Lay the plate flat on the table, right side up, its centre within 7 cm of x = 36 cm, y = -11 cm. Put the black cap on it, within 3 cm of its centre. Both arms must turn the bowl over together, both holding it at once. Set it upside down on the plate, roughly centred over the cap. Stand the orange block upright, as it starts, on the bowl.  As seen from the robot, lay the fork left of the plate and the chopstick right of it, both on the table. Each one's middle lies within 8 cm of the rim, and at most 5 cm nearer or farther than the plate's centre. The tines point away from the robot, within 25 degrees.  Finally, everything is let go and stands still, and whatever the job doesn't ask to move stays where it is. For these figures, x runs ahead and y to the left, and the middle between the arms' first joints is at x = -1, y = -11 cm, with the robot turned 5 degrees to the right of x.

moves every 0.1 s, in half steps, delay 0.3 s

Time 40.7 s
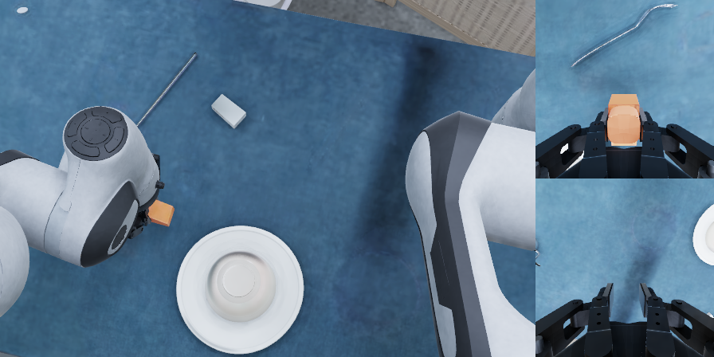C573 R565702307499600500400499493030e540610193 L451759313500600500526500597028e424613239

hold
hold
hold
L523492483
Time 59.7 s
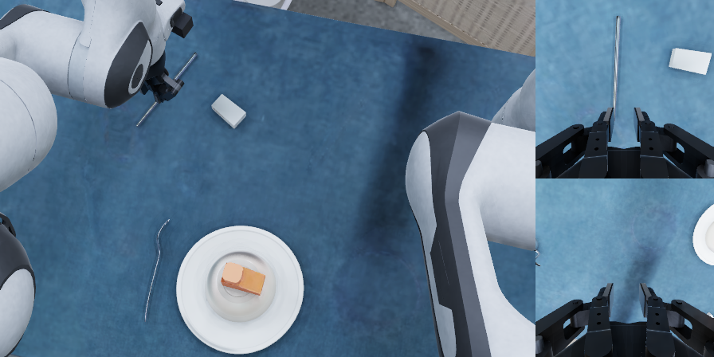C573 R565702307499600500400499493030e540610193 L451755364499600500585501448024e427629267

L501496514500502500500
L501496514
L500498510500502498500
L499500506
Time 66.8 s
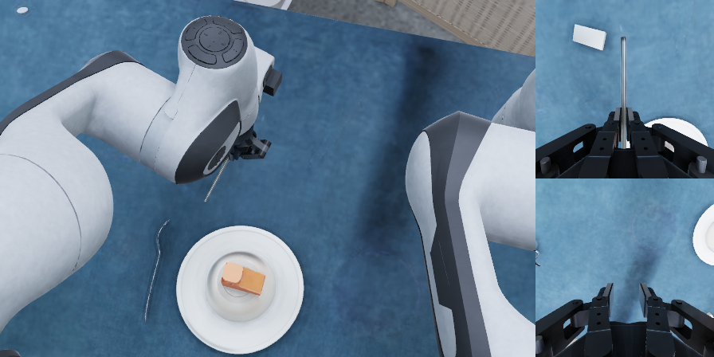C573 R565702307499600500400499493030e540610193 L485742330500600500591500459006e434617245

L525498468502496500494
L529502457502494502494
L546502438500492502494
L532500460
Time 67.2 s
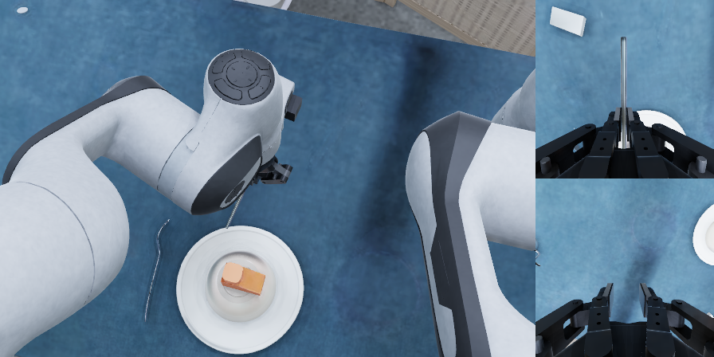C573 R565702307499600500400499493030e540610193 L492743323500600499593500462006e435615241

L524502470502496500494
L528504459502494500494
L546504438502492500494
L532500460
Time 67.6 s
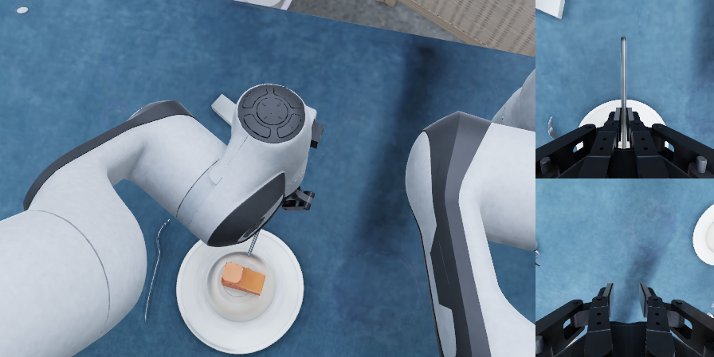C573 R565702307499600500400499493030e540610193 L499743313500600499594500466006e436614238

L526506470500496500494
L529514463500494500494
L546518442500494500494
L534512460
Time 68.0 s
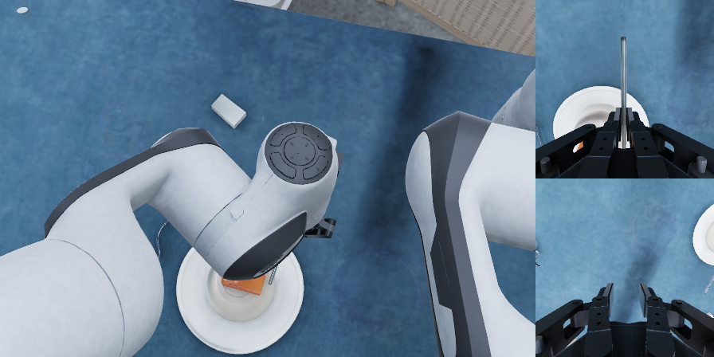C573 R565702307499600500400499493030e540610193 L506744303500600500595500470006e437614235

L523520474502494502494
L526534470502492500494
L540546452502494500494
L529530467
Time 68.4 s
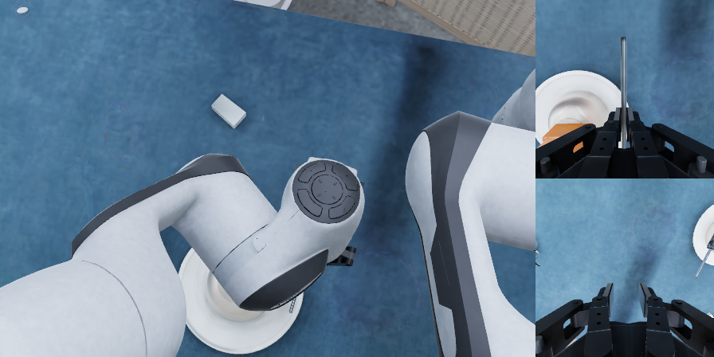C573 R565702307499600500400499493030e540610193 L513747293500600499597500474006e440615235

L520530481
L522542479500496500494
L533562464500494500494
L525542476
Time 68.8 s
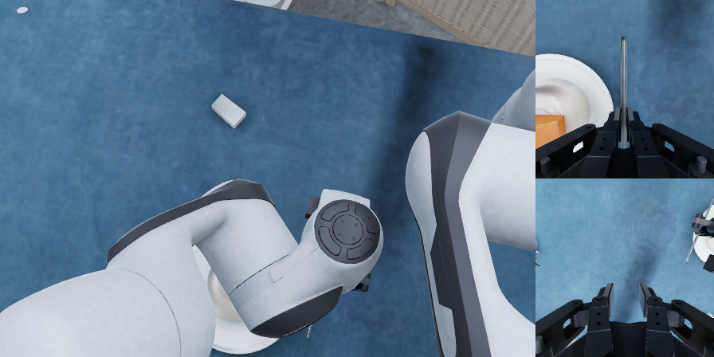C573 R565702307499600500400499493030e540610193 L519754285500600500597500477006e445617237

L515540493
L509550496
L511560493
L508546498
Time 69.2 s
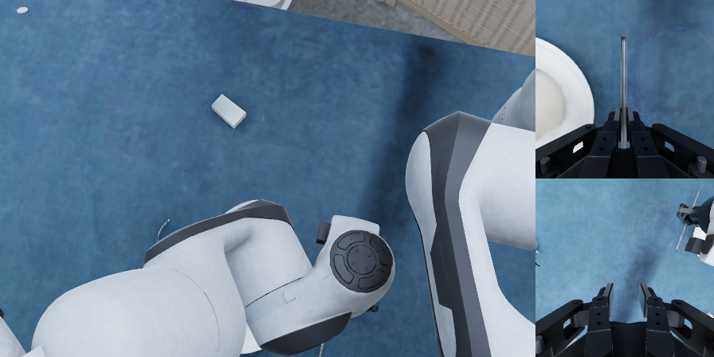C573 R565702307499600500400499493030e540610193 L523763279500600500598500479006e451621242

L502514510
L501506506
L504504501500498500516
L504504501500498500516
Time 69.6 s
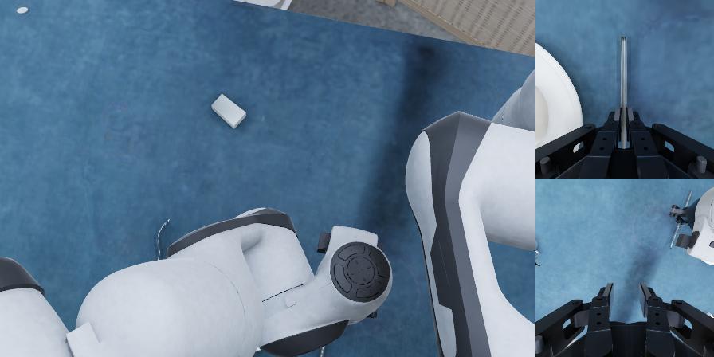C573 R565702307499600500400499493030e540610193 L524773278500600499598500479006e455625245

L503502503502500500515
L502502502502500500506
hold
hold
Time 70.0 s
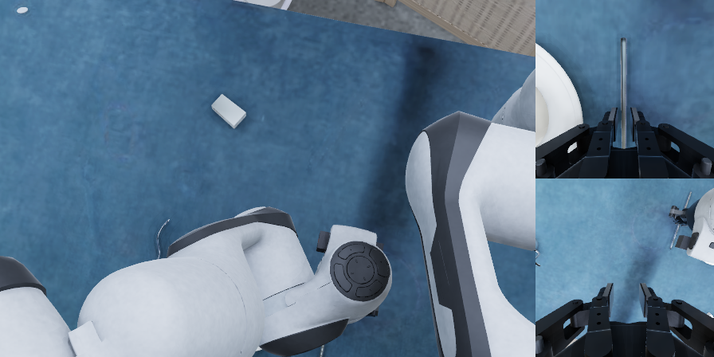C573 R565702307499600500400499493030e540610193 L524773278500600499598500480022e455625245

hold
hold
hold
hold
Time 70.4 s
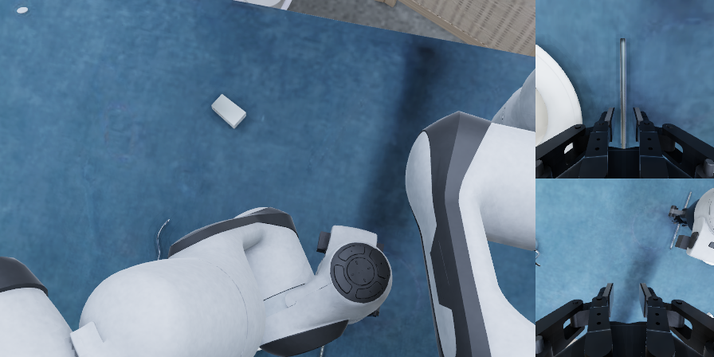C573 R565702307499600500400499493030e540610193 L524773279500600500598500480022e455625245

hold
L500458500
L500414500
L497394497
L493412495
L495466495
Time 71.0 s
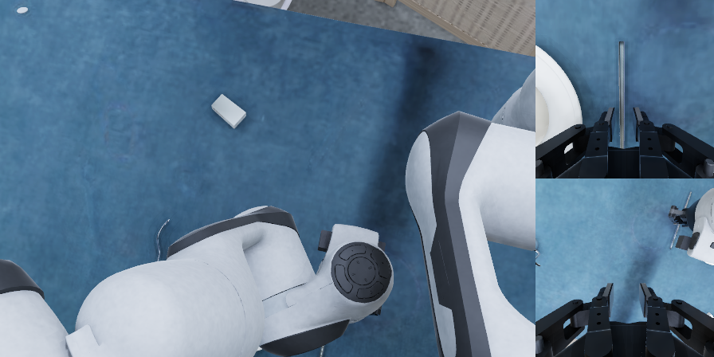C573 R565702307499600500400499493030e540610193 L525766279500600501598500480022e453623242

L497494497
L499504496
hold
hold
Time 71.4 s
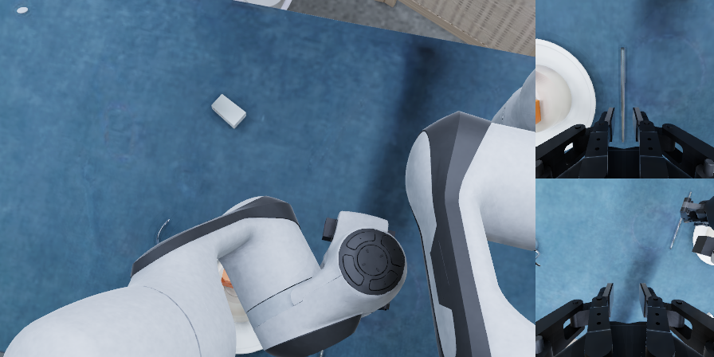C573 R565702307499600500400499493030e540610193 L524754279500600501598500480022e446617235

hold
hold
hold
hold
hold
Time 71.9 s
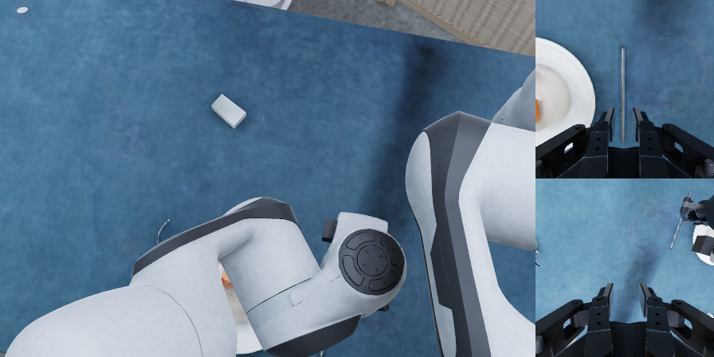C573 R565702307499600500400499493030e540610193 L525754279500600500598500480022e446617236

hold
hold
hold
hold
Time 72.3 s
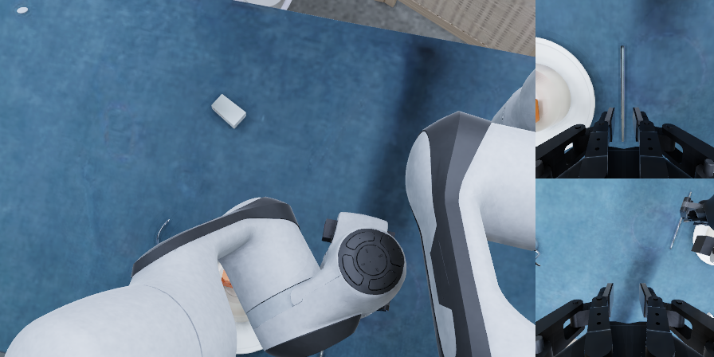C573 R565702307499600500400499493030e540610193 L525754279500600500598500480022e446617236

hold
hold
hold
hold
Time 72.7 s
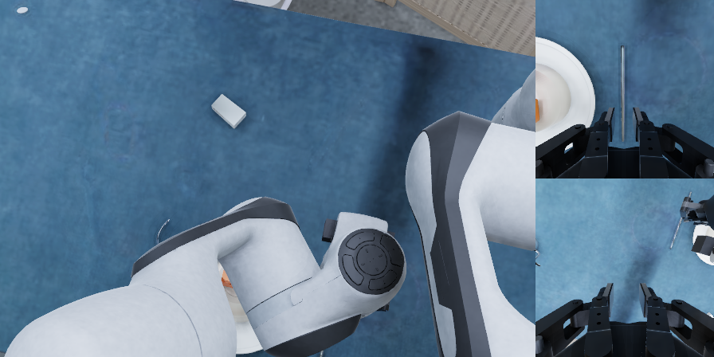C573 R565702307499600500400499493030e540610193 L525754279500600500598500480022e446617236

done
